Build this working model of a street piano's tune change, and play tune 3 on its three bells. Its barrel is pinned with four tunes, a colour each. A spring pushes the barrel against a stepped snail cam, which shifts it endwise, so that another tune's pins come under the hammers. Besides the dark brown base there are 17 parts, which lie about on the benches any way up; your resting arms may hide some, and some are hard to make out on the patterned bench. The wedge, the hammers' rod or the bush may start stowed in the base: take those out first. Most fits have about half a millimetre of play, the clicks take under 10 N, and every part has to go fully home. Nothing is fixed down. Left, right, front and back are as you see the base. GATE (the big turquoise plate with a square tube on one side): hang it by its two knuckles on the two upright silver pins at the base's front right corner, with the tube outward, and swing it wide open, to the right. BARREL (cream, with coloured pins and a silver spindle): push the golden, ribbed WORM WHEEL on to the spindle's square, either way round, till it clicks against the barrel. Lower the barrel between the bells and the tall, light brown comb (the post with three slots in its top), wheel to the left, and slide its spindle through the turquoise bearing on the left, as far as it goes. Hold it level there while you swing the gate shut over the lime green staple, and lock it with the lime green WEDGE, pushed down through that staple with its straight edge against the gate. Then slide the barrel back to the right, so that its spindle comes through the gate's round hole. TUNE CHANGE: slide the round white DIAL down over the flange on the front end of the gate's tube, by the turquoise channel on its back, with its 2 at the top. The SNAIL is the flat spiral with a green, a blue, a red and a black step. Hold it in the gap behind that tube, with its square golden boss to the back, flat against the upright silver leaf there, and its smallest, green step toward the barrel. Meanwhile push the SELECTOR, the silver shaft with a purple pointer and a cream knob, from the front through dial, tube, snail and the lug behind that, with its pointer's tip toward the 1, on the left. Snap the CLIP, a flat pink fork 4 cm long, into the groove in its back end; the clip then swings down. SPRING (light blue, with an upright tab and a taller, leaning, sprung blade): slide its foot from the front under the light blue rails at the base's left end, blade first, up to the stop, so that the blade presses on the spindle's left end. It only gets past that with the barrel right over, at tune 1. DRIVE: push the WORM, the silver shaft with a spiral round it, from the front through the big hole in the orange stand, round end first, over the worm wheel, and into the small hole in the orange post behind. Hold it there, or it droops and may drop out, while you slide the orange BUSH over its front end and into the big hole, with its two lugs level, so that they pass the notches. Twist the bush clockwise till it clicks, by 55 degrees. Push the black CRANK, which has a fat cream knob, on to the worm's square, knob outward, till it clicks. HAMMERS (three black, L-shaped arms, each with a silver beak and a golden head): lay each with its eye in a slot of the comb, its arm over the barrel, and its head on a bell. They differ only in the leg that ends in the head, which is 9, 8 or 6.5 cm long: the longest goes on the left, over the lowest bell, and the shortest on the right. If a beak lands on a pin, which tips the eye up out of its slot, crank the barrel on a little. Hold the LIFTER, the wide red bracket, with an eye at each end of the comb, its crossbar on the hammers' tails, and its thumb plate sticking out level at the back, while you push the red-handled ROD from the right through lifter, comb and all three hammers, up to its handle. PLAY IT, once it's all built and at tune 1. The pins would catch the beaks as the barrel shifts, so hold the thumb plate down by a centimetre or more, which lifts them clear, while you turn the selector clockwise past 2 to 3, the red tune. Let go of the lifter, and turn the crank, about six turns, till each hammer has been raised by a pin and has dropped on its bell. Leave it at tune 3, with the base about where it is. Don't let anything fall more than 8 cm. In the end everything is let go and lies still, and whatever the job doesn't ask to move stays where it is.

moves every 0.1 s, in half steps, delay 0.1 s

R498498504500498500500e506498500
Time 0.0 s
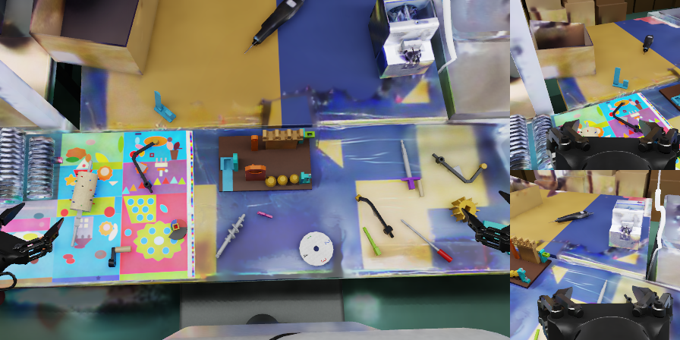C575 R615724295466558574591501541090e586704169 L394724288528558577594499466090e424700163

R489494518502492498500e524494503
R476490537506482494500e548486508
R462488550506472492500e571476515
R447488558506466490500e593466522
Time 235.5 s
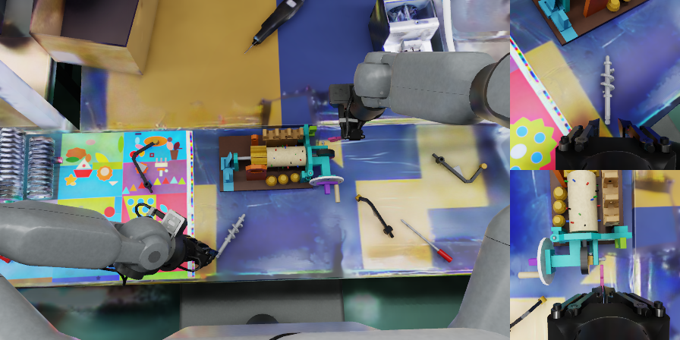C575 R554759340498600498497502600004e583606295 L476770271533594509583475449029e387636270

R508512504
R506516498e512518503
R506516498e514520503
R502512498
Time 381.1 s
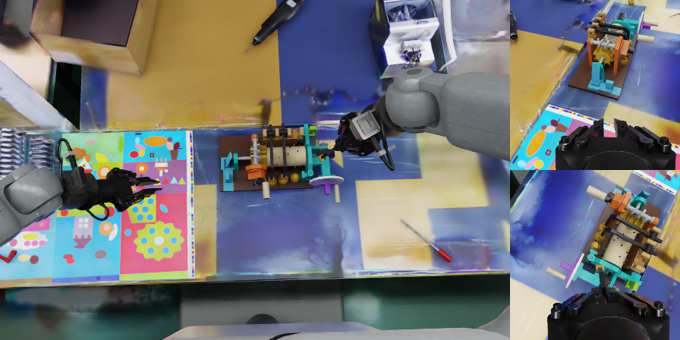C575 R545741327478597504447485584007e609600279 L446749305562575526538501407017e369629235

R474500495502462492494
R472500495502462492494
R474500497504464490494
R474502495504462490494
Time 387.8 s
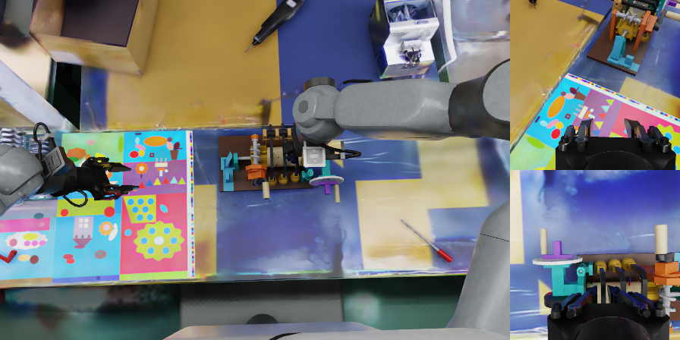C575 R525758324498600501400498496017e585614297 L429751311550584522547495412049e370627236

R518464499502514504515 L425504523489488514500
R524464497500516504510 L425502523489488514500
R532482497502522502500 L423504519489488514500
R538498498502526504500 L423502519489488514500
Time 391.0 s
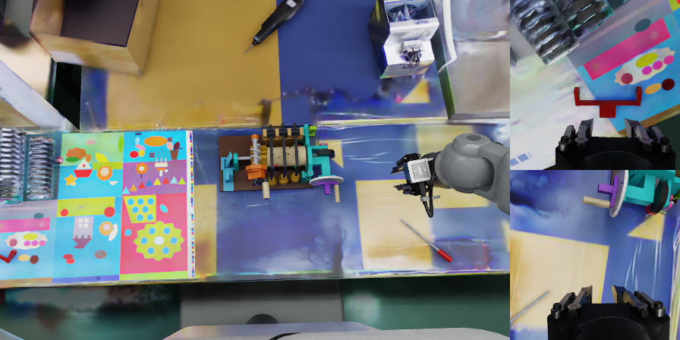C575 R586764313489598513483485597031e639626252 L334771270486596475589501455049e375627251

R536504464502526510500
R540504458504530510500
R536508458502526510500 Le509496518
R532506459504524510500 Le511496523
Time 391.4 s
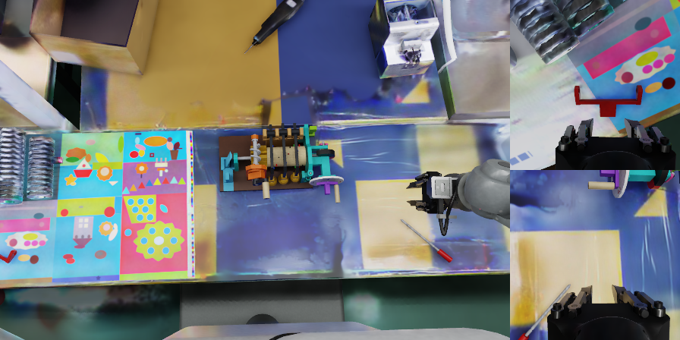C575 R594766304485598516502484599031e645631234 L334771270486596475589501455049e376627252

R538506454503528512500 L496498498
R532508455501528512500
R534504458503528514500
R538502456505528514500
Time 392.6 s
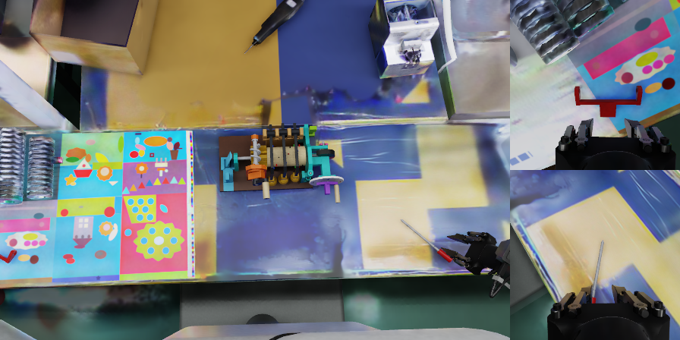C575 R615770276472591530552488585031e636649176 L334770270486596475589501455049e378626256

R521504475502514504500 Le511500519
R519502477502512506500 L496500498
R523504475500512506500
R519502479500510506500
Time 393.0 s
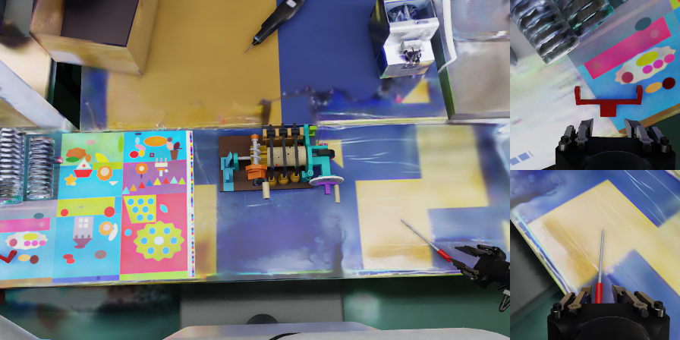C575 R619771270471590533559490580031e632650169 L334770269486596475589501455049e379625258

R515500485502508504500
R513500487502508502500
R510500490502506502500
R510500492502506502500 Le507500512
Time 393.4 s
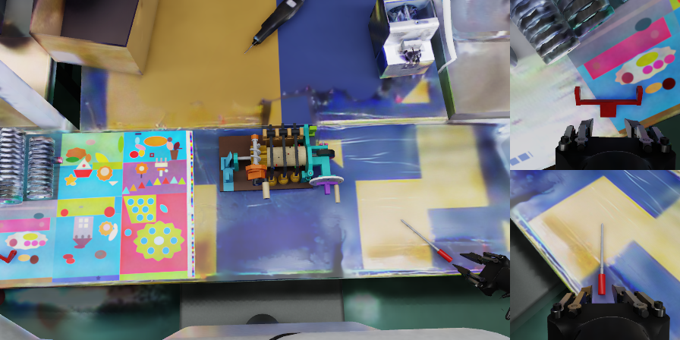C575 R622772267470589535563491577031e630650166 L334771270486596475589501455049e380625259

R510500492500506502500 Le509500514
R508500492
R508500494502504502500
R506500496
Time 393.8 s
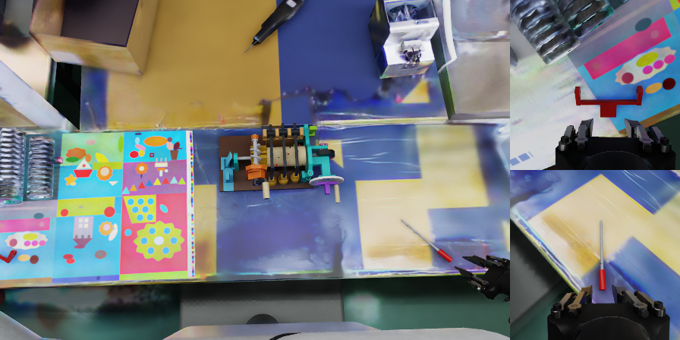C575 R623772265470588536565492575031e629650165 L334771270486596475589501455049e381625260

R504500496
hold
hold
hold
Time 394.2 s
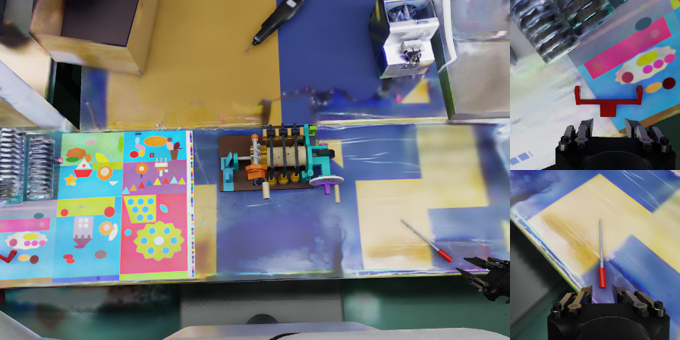C575 R623772265470588536566492575031e629650164 L334771269486596475589501455049e381626260

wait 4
R495518512496500504500 L498522496
R491532520492500508500 L496540492498498500500
R491530522492498506500 L496538490
R491526520494498504500 L496528496
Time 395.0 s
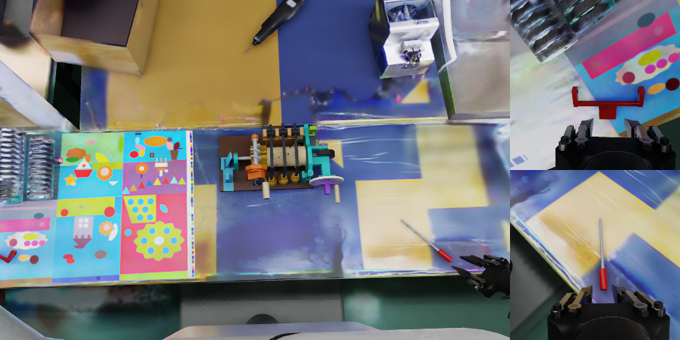C575 R622776266467588534567497574031e631652168 L333776268486596474590501456049e381630261

R491526516 L498524498
R493522514 L498520498
R495516512498500502500 L498516500
R496514510 L498514500
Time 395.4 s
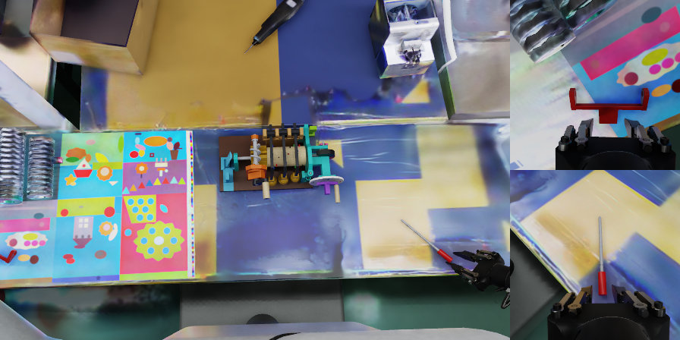C575 R621780269465588532567500574031e634655173 L332780267486596474590501456049e381635262

R496512508 L500510500
R496510506 L500508500
R498510504 L500510500
R498510504 L500510500
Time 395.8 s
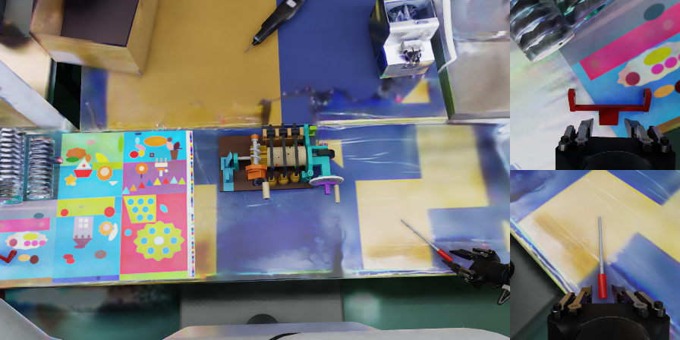C575 R620782270465588531567501574031e634656175 L332782266486596474590501456049e382637262

R498510506 L500510502
R500506506 L500506502
R502504504500500498468 L502502502500500498460
R502502502500500498468 L502500502500500498460
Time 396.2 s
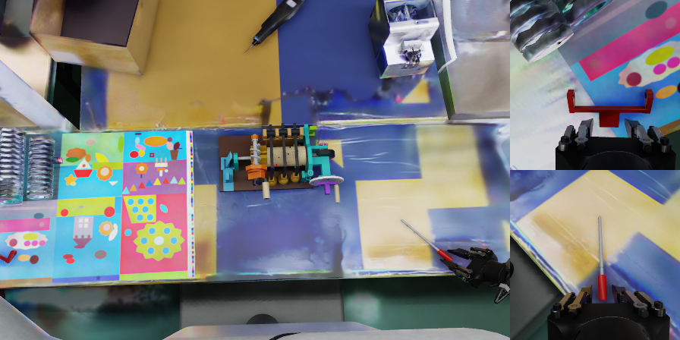C575 R619784270465588531567501574026e634657176 L332784266486596474590501456043e382638262

R498500500500498500480 L500500502500500500463
R498500500500498500488 L502500502500500500471
R500502500500500500488 L502500502500500500471
R500502500500500500488 L502500502500500500471
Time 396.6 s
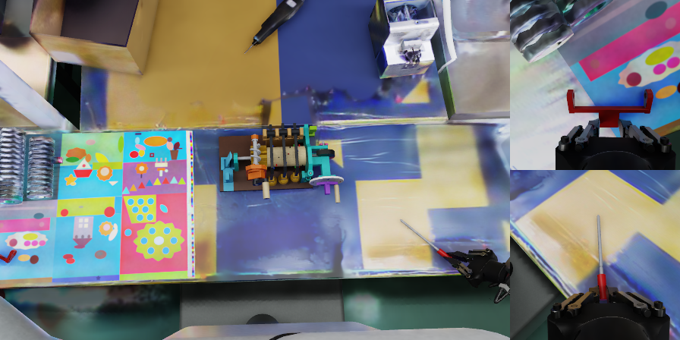C575 R619784270465588531567500574012e634657176 L332784266487596474590500456030e382638262

hold
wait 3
R500472500 L502470500
R500444500 L502440500
R487428519502494500490 L524428509504510498490
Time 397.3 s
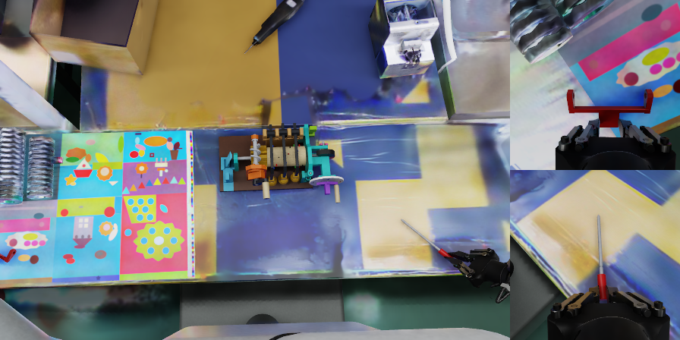C575 R620781271465588531567500574012e635656175 L332780267486596474590500455030e381634262

R476428533502490500490 L553430514506522496490
R468440551502486500490 L573446517506524494490
R463454556504482500490 L571462515506524496490
R463462558504482500490 L565470515506524496490
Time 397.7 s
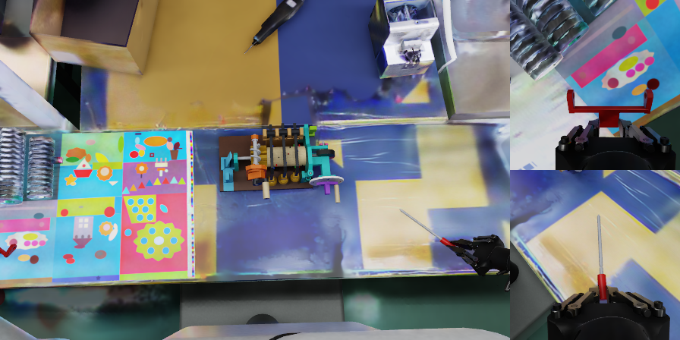C575 R615769277463588529561500579012e636652177 L341767271484597481582502443030e381617259

R463466562504484500490 L565470515504524496490
R461470564504482500490 L563468515504524496490
R459474560504482500490 L563468515506524496490e507454484
R459478562504482498490 L561470513506524496490e507458482
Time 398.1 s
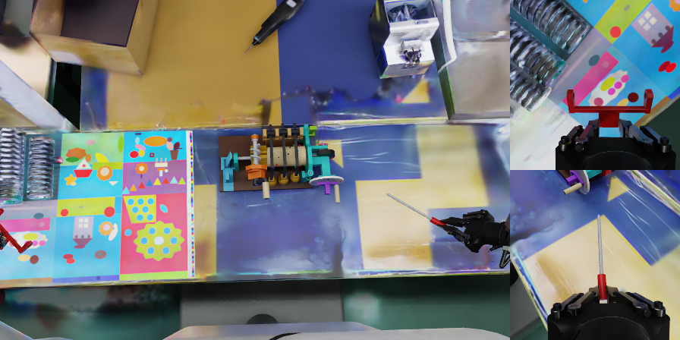C575 R608763289459587527552498586012e641650188 L353761275482598488570504429030e384606258

R461482562504482498490e528472589 L565472515506524496490
R461484562502480500490e526462597 L563474517504526496490
R463488560502480498490 L563478515504524496490
R463488564504480498490 L561480517506524496490
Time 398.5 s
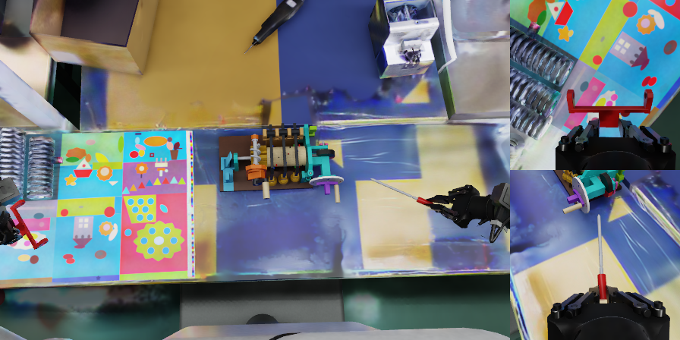C575 R600759301456587523541496591012e646645205 L366755279482598496556506417030e387598256

R461488560502480498490 L561482515506524496490
R465492558500480496490 L559484517504524496490
R465492560502480496490 L561486517504526496490
R465498554500480496490 L561488521506524496490
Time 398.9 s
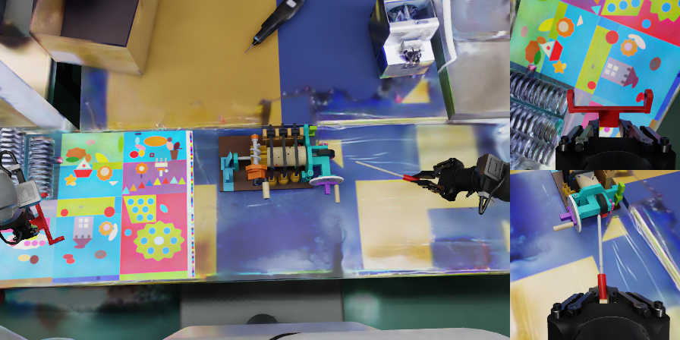C575 R592756314453586521530493595012e646633229 L378751283484599503540509409030e390593257

R464500552500480496490 L561490519506524494490e506488498
R461498558502480496490 L561490521506526494490e506490498
R459498558502480498490 L561490521506524496490
R459498558502480498490 L561490523506524496490
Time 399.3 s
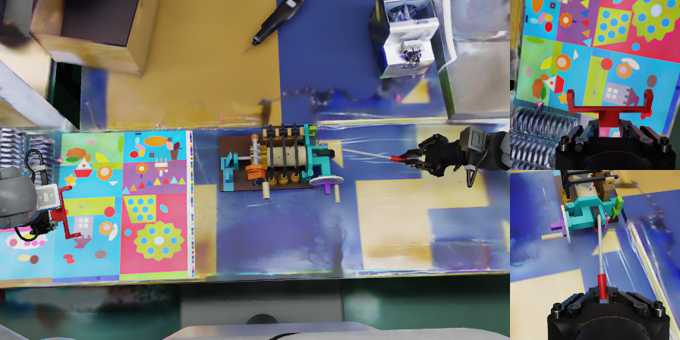C575 R585755326452586516517491598012e640625250 L389749288488599510522513403030e393590258

R459500558502480498490 L561492523506524496490
R457498558502482500490 L561492521506524496490
R457502554502484500490 L565494519504526496490
R456506550502484500490 L567494521506528496490
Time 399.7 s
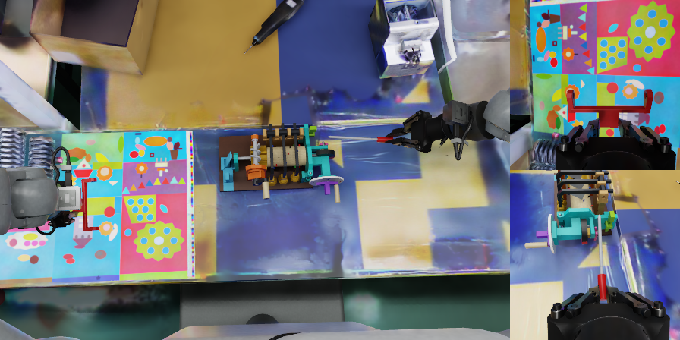C575 R577755338451586512504489599012e632624265 L402747294492598517505517402030e396589260

R460508540500486498490 L559494521506524496490
R465514520500492498490 L559496519504524496490
R468518505 L565496525506526498490
R472520495 L561496521506524498490
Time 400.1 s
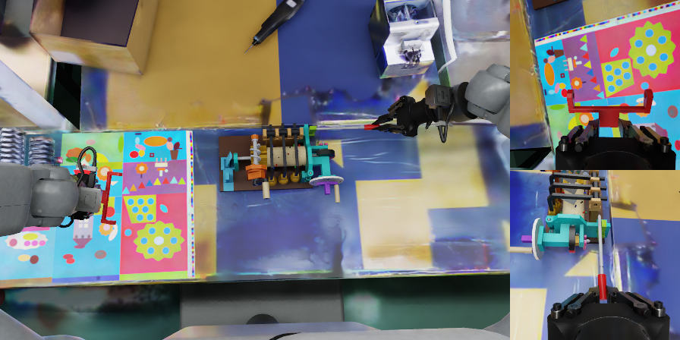C575 R571756345451587509497488599012e625626273 L414746299498597523486522403030e400588264

R482510495 L561496521506524496490e509506512
R488502495 L563496525506524496490e509506514
R494500498 L561496525506522498490
R494500500 L561498525508524500490
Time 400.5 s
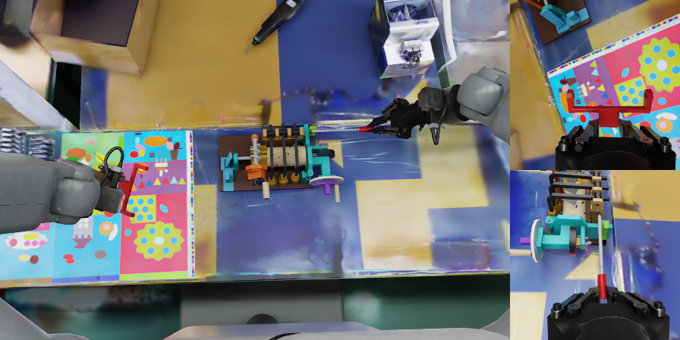C575 R568758345451587508496488599012e624627275 L427744305504596528470528409030e403588268

R494500500 L563498525508526500490
R496500500 L561498523506524498490
L561498527506522500490
L563498529508524502490
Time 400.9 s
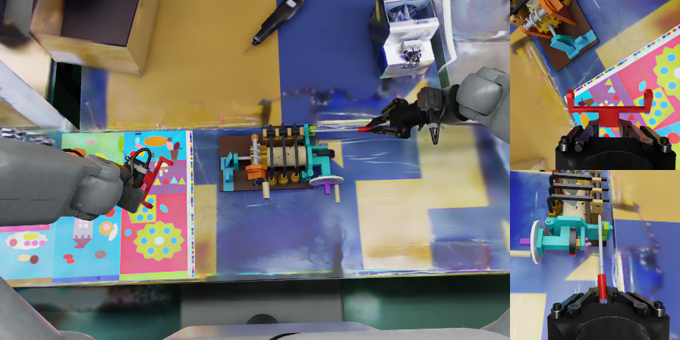C575 R568758345451587508497488599012e624627275 L440744310510594532454533417030e409589273

L565496533510524504490
L537500518506512502490
L539500520506514502490e517508517
L549498528508518506490
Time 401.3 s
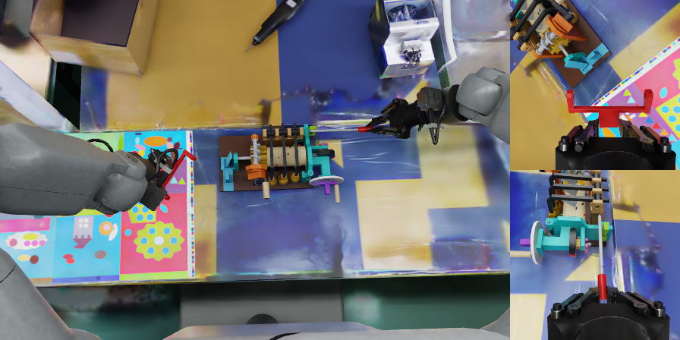C575 R568758345451587508497488599012e624627275 L451743315513593535443536426030e416590278

L564496535510522506490
L541500522506514504490
L539500522506512506490
L551500530510516508490
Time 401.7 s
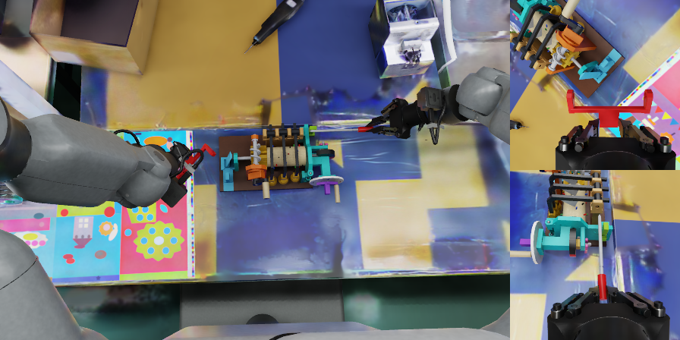C575 R568758345451587508497488599012e624627275 L461742321513591539432537436030e423591282

L566498535510522508490e535516524
L539500522506514504490e507516512
L539498526506512504490
L551500530508516510490
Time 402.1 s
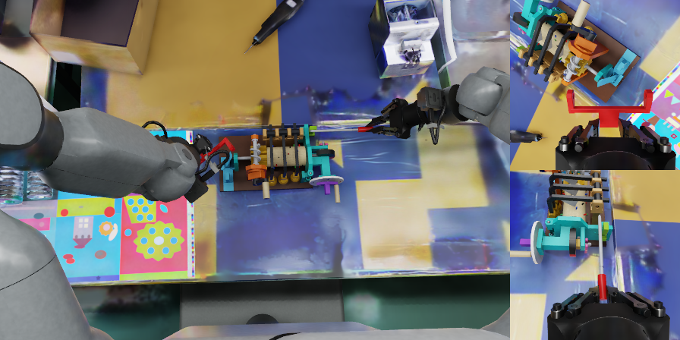C575 R568758345451587508497488599012e624627275 L471742326514590542423537447030e430593286

L566498537511520513490
L539500524506512506490e505522512
L537502524506512508490e497526512
L546502534507514514490
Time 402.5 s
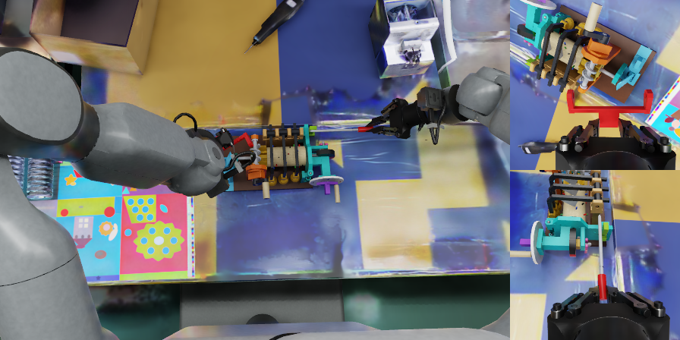C575 R568758345451587508497488599012e624627275 L481742332512588545415533459030e439595290

L566500535507518514490
L562500539509516516490e545526516
L560502539509518518490e537534518
L560502535507516514490
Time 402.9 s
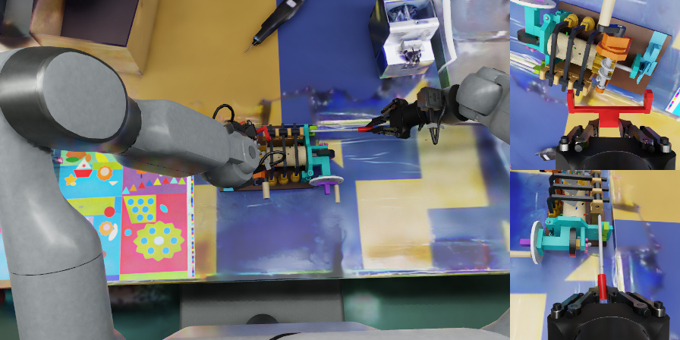C575 R568758345451587508497488599012e624627275 L493742339507587549407524472030e448600293

L558500537507514516490
L560502539509516518490e499566522
L560504535507514514490e491572524
L551508528505510512490
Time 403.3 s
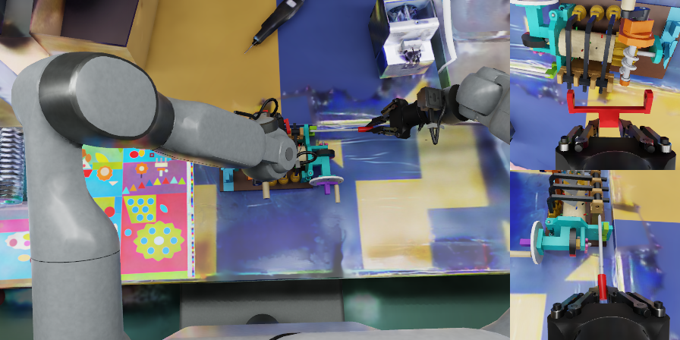C575 R568758345451587508497488599012e624627275 L505742346503584554402512486030e453609296

L543508528505510512490
L537508522504510510490e495562512
L529508519504506508490e492558510
L519508515502502506490
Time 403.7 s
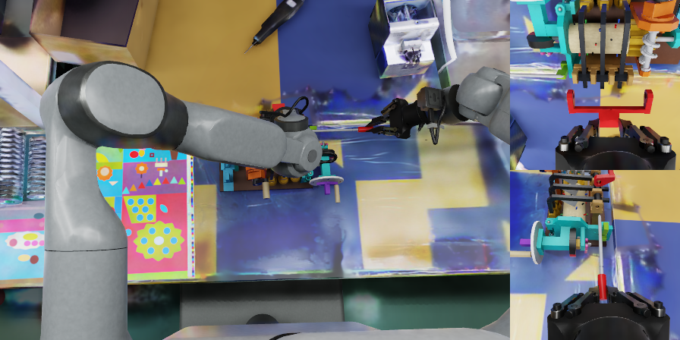C575 R568758345451587508497488599012e624627275 L514743351500582557400504494030e453621299

L510514506
L502514504e482538503
L496516502e472546503
L498516500
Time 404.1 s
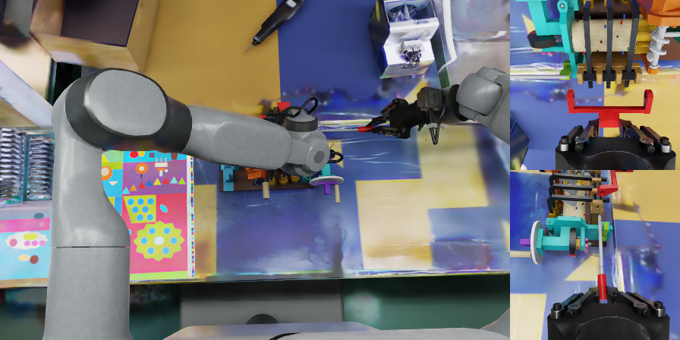C575 R568758345451587508497488599012e624627275 L516745352499581558400501496030e452628300

L498514502
L498512502e480536499
L498512502500502502490e474544499
L496514498
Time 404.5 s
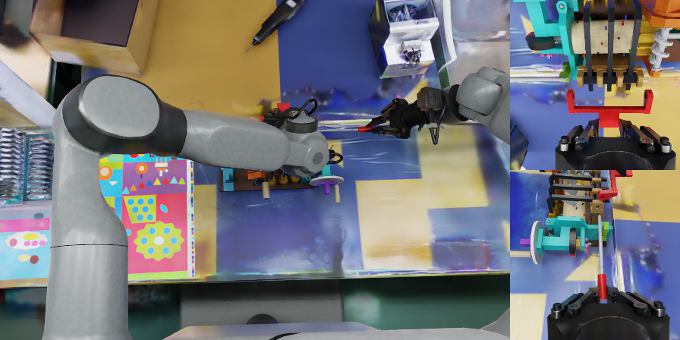C575 R568758345451587508497488599012e624627275 L516747352499581558400501496030e449634300

L498508502
L496504502
L496502502e490516500
Le490514500
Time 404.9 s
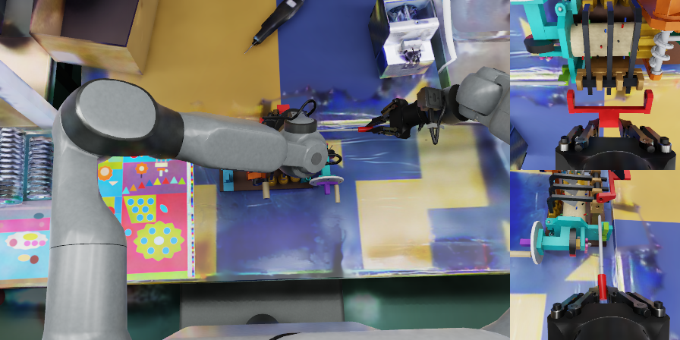C575 R568758345451587508497488599012e624627275 L516748352499582558400501496030e447637300

L496504498
hold
hold
hold
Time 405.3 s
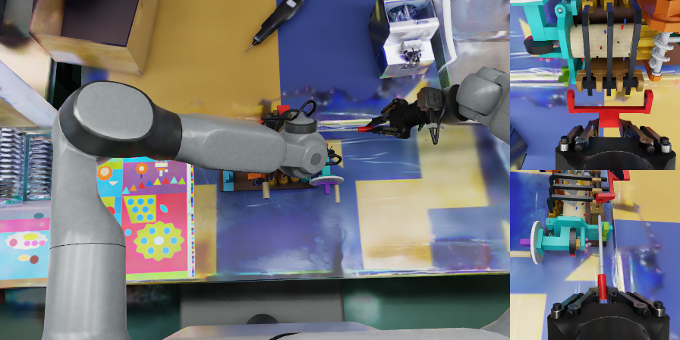C575 R568758345451587508497488599012e624627275 L516749352499582557400501496030e447639300

hold
R498500498 L498506502
R496500498 L500514500
R496500498 L500520498
R496498498 L500522496498500500490e490532498
R496498498 L500520496e488532495
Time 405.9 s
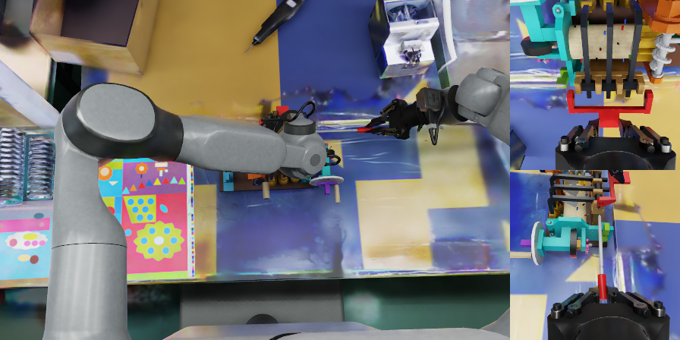C575 R567758344451587508497489599012e624627275 L516751352499582558400501496030e447640300

R496498500 L498518496496498500490
L500512498
L500506500
L500508498
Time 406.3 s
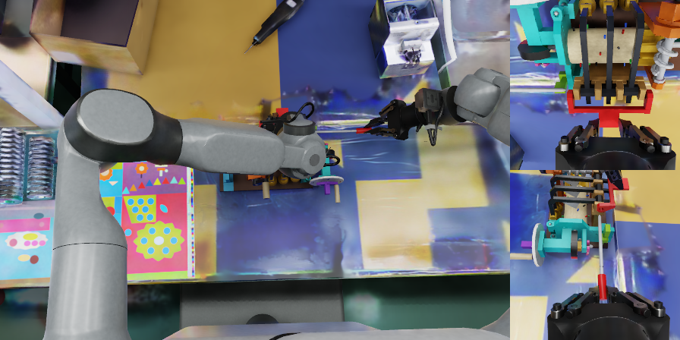C575 R567758344451587508497489599012e624627275 L516753352498582557400501496030e446645299

L500512496e494518498
L500514496498500500490e492520498
L498512496
L498504500
